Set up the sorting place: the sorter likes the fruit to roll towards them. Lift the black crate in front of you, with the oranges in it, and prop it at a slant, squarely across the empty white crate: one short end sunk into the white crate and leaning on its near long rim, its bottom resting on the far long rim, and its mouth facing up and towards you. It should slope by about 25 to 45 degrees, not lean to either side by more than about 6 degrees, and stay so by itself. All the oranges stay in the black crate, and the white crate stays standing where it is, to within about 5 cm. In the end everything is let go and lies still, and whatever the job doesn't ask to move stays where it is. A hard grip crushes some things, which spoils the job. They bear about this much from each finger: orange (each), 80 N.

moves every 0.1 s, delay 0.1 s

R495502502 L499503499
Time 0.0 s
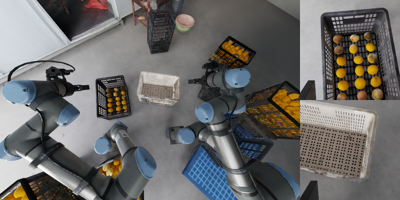C570 R594641335496589545600500509088 L402637315493587548599501513087

R490505504 L498506499
R475512509 L495515498499500500500
R465517513499500500500 L492521497498500500500
R450524519498499500500 L489530495497499499500
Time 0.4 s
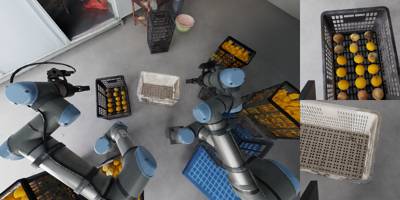C570 R586645338496589545600500509088 L401642314493588547599501513087

R444528522 L487534494496499499500
R437532524498499499500 L486538494496499499500
R437532524498499499500 L486538494495499499500
R437532524497499499500 L486539494495499499500
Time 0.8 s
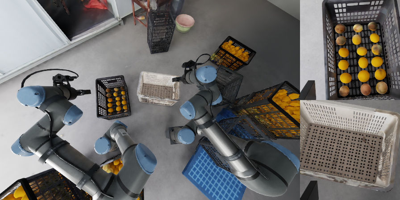C570 R564656346496590543599500510088 L396655312493590542599501514087

R437532524497498500500 L486539494494499499500
R437532524497498500500 L486539494494499499500
R437532524497498500500 L487539494494499499500
R437532523497499500500 L487539494494499499500
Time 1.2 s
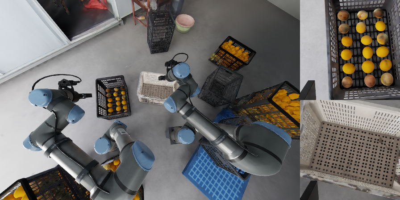C570 R541668355495592539599500513088 L391669310494593535599501515087

R437532524497499499500 L487539494493499499500
R437532524497499499500 L486539494493499498500
R438533524496498499500 L487539495493499498500
R438534524496498500500 L487539495493499498500
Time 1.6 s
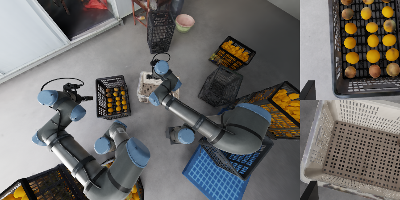C570 R519680364496594535599499514088 L387683307496596527599500516087

R438534524496498500500 L488539494493499499500
R438535524497499500500 L488540494493499499500
R438535524497499500500 L489540494493499499500
R439536524497499500500 L489540495493499498500
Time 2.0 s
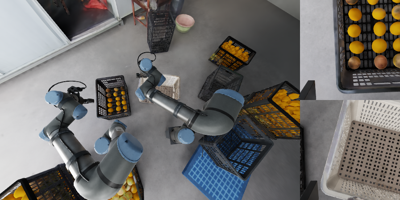C570 R499691372495595531599500516088 L383695306496598519598500518087

R439536524497498500500 L489539495494499498500
R440538524497498499500 L489539495494499498500
R440539524497498499500 L489540494494499499500
R441540523497499499500 L490540495494499499500
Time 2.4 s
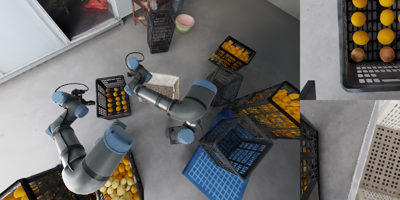C570 R474706382495596527598499519088 L378712303498599510598500519087

R442541523497499500500 L490540495494499499500
R443543523 L491540496495499499500
R445545524498499500500 L491541495495499499500
R448547523498499499500 L493541496496499499500
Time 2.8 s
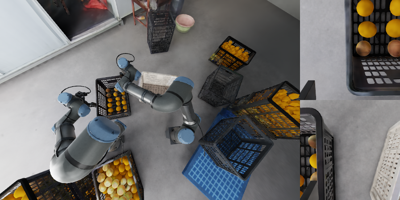C570 R453721391495597524598500520088 L374726302499600504598500520087

R450549523497499499500 L493540496496499499500
R461548520 L496535498
R470545517 L497531498
R485533510 L498521499
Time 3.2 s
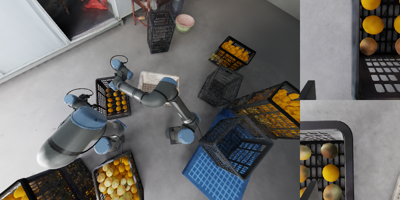C570 R438738398496597522598500520088 L373739301500600500598500521087

R491523507 L499514499
R498510502 L500506500
R499505501 L500503500
hold
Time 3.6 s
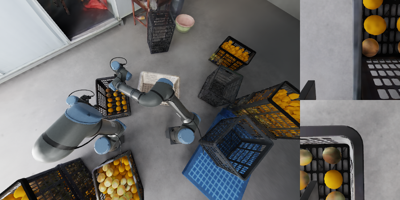C570 R436744400496598522598500520088 L372743301500600500598500521087

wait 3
R500505502 L500506500
R499510503 L500511500
R499525506500500500490 L500525500500500500490
R498536508500500500490 L500536499500500500490
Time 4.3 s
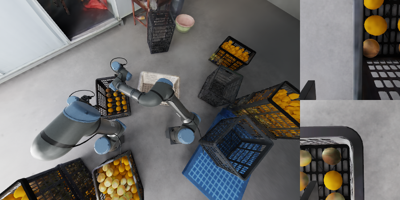C570 R435747401496597522598500520088 L372747301500600500598500521087

R499544510500500500483 L501544499500500500482
R498543510500500500492 L501544499500500500492
R499533507500500500485 L501533500500500500484
R499523505500500500491 L501523500500500500492
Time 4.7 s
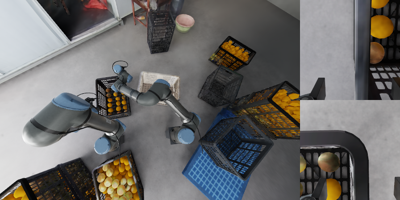C570 R435762404496597522598500520070 L372762301500600500598500521070

R500510502500500500460 L501509500500500500460
R500504501500500500460 L501504499500500499460
R500500500500500500460 L501499500500500500460
R500500500500500500460 L500499500500500500460
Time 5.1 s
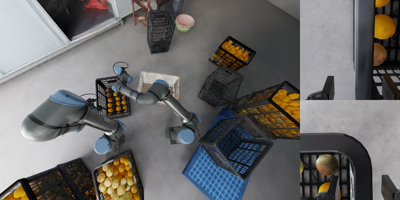C570 R435765405496597522598500520031 L372765300501600500598499521037

R499500500500500500469 L499499501500500500463
R499500500500500500478 L500500500500500500477
R500500500500500500483 L498499500500500501482
R500500500500500500483 L498499500500500501482
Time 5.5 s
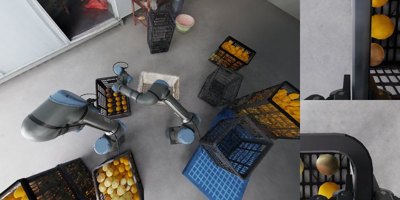C570 R435765405496598522598500520018 L373764301501600500598499521018

R500500501500500500483 L498499500500500501482
hold
R500496500 L499495500
R500491500 L499490499
R500480500 L499479499
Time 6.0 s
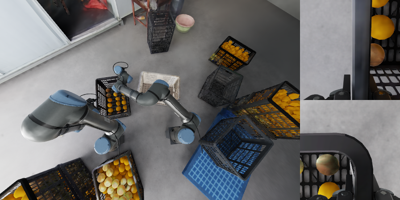C570 R435764404496598521598500520018 L373763301500600500598500521018

R499469501 L499472500
R499469502 L498474501
R499476502 L497481501
R499486502 L498491501
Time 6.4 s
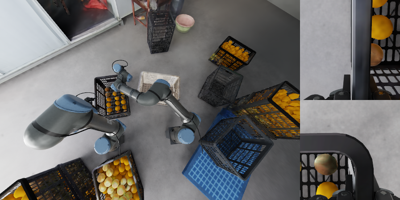C570 R435757404496598521598499520018 L373755301500600500598500521018

R499491502 L498495501
R499494502 L498498501
R499494502 L498498500
R499495502 L499499500
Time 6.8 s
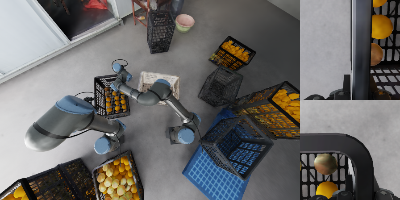C570 R435755404496598521598500521018 L373754301500600500598500521018

R499496501
R500498501
R500498501
R500498501
hold
R501492501 L499493500
R501486501 L499487501
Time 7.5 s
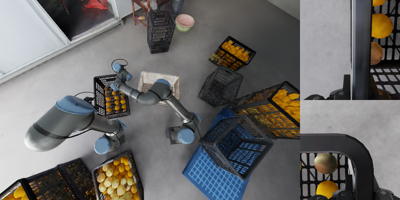C570 R435754404496598522598500521018 L373754301500600500598500521018

R505469502 L500470503500501500490
R509458502501502500490 L500458506
R516440503501503500490 L502441510501504501490
R521433504502505500490 L503435514501505501490
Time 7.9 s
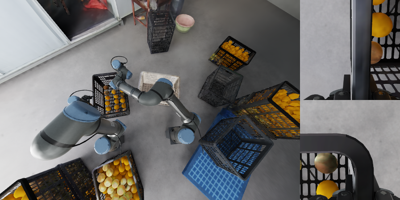C570 R437740405496597522598500519018 L373740302500600500598500519018

R525427504501505500490 L505430516502506501490
R526427504502506500490 L505430517501505500490
R527428504501506500490 L507430517502505500490
R528428505502506501490 L508430519502505500490
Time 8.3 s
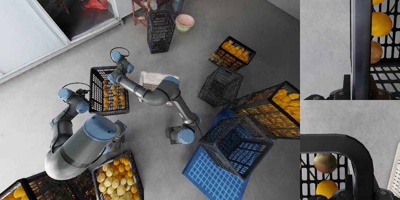C570 R446713406497597524599500512018 L375715308500600501599499512018

R531430505501505501490 L512433519502505501490
R534430506502505500490 L515435520502505501490
R539434506502505500490 L523441520503505501490
R543436507504505500490 L528445520503505500490
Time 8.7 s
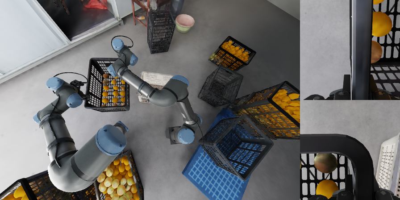C570 R458688408499596526600500506018 L381691315500600504600500506018

R551444509504504500490 L538455521504504500490
R555449510505503500490 L544461521505503500490
R562456511506503500490 L553472521506503501490
R565460512507503500490 L556476522507503501490
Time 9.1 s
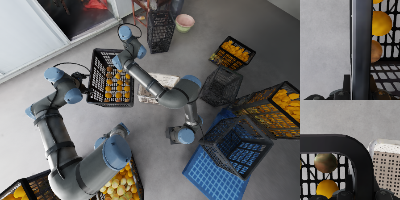C570 R478668411500595532600500501018 L396677322500600510600500501018

R568465513507502500490 L561484522507502500490
R568468513507501500490 L563486522508501500490
R570470513507501500490 L565490522507501500490
R570471513507502500490 L566491521507502500490
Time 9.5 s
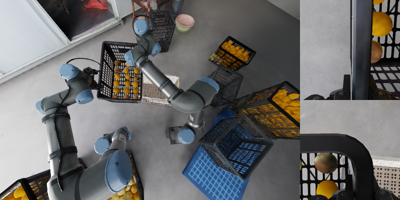C570 R504656416501592540600500499018 L419672330500598518600500499018

R570473513507502500490 L567493522507502500490
R570473513507501500490 L567493522508502500490
R571475513507501500490 L568495523508501500490
R571476513507501500490 L569496523507501500490
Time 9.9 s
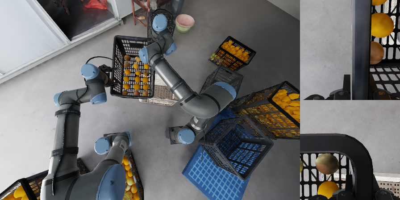C570 R530646421501588548600500497018 L444670338501596527600500497018

R573479512507502500490 L570499523507501500490
R573481512508501500490 L570501523507501500490
R573486510508501500490 L571507523508501500490
R574489510509501500490 L571511523509501500490
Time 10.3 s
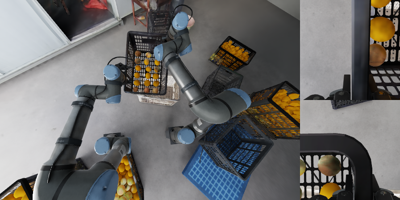C570 R557640425503583556600500495018 L470671346501593536600500496018

R571500507509501501490 L568523522510501500490
R568509505510501501490 L565531521510501501490
R557526499510501501490 L552548517510502501490
R547536495510502501490 L543558514510502501490
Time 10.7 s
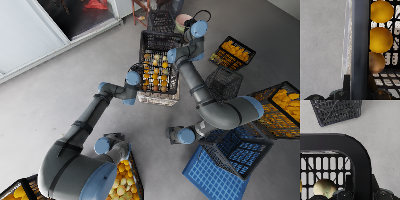C570 R583642427503575565600502493018 L494682353502588547600502494018

R532549490509502501490 L528569510509502501490
R526553490508502501490 L522571509508502501490
R514552491506501501490 L511565505505502501490
R509548494504500501490 L508556504504501500490
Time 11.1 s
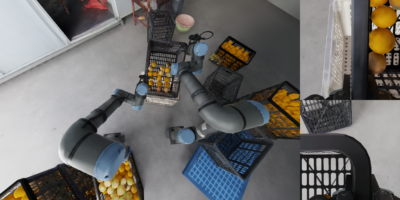C570 R594661423504568573600503491018 L503707357502583556600503491018

R503535497 L502539502
R501526498 L501527501
R498511500 L500510501
R498506500 L499505500
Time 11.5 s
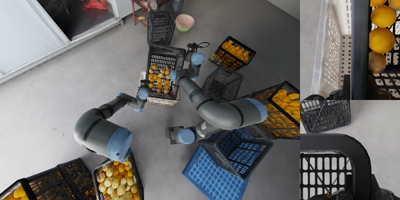C570 R595671422504567574600504491018 L504719357502582557600503491018

R498500501
R498500501
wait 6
R500505500 L500504501
R500510500 L500509501
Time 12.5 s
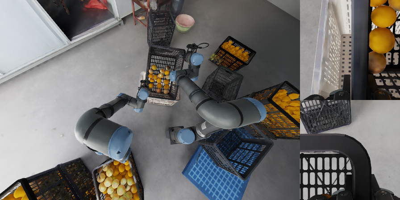C570 R594671422504567574600504491018 L503719357502582557600503491018

R500522500 L501521501
R500531500 L501529500
R500531500 L501529500
R501525500 L501523500
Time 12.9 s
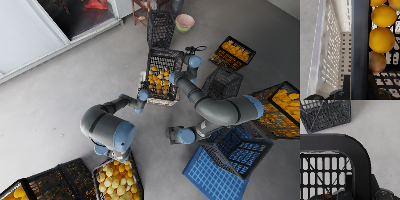C570 R594680422504567574600504491018 L503728357502582557600503491018

R501515500 L501514500
R501511499 L501510500
R501507499 L501506500
R501508499 L501506500
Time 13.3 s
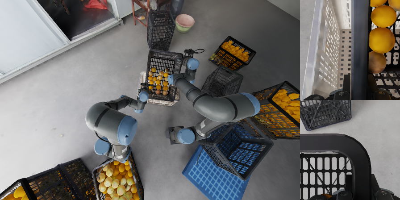C570 R594684422504567574600504491018 L503732357502582557600503491018

R501506499 L501504500
R501506499 L501503499
R502506498 L501502498
R502506498 L501502498
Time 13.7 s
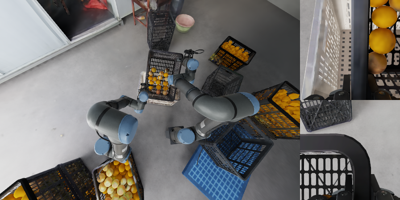C570 R594684423503566575600505492018 L503733358502582558600503492018

R502506498 L501502498
R502505498 L501502499
R502505498 L501502499
R502506498 L501502499
R502506498 L501502499
R502506498 L501502499
R502505498 L501502499
R502505498 L501502498
R502505498 L501502498
R502505498499501499518 L501501498500501500518
R502505498499501499518 L501501499500501500518
R502505498499501499536 L501501499500501500535
R501504499499500500529 L500501499499500500529
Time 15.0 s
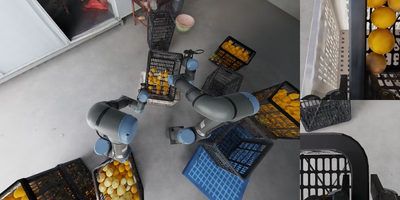C570 R594685422504567574600504491036 L503733358503582558600503491036

R501502499500500500535 L500500499499500500534
R501501499500500500522 L500500499500500500522
R500497495500500500534 L500494498501500500534
R499492492500500500522 L500490494500500500522
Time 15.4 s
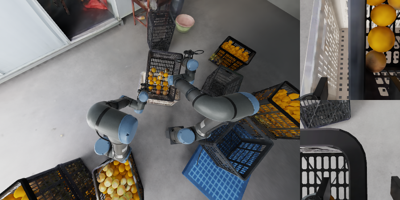C570 R594686422504567574600504491071 L503733357503582558600503491070

R499480480500500500517 L499478485499500500517
R499471471500500500505 L499468478500500500506
R507458463 L493453473
R515451463 L486446472
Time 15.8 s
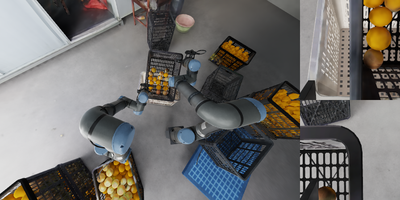C570 R594677413504567574600504491087 L503722351503582558600503491087

R525452472 L478448481
R529459482 L475456491
R524473493 L480472498
R517480496 L486481499
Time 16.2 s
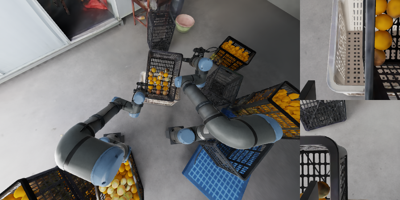C570 R604662405504567574600504491087 L495705346503582558600503491087

R507491499 L494494499
R503494499 L497497499
hold
hold
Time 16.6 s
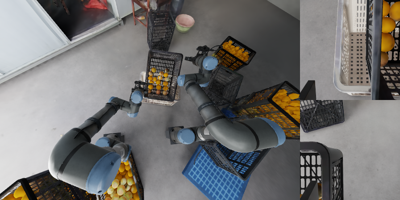C570 R606660404504567574600504491087 L493703346503582558600503491087

hold
hold
hold
hold
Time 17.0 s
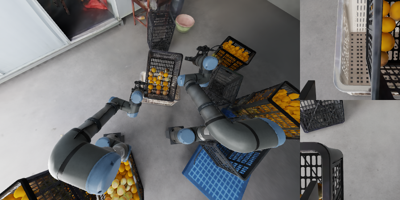C570 R606659404504567574600504491087 L493703346502582558600503491087

hold
hold
hold
hold
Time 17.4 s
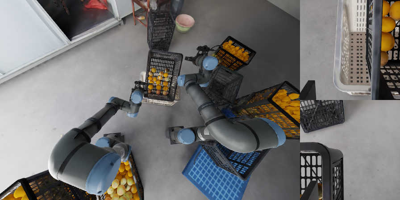C570 R606659404504567574600504491087 L493703346503582558600503491087

hold
hold
hold
hold
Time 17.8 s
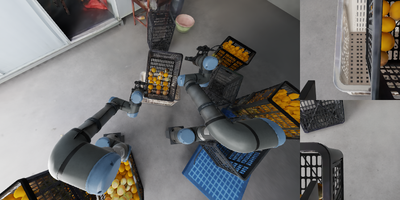C570 R606659404504567574600504491087 L493703346503582558600503491087

done
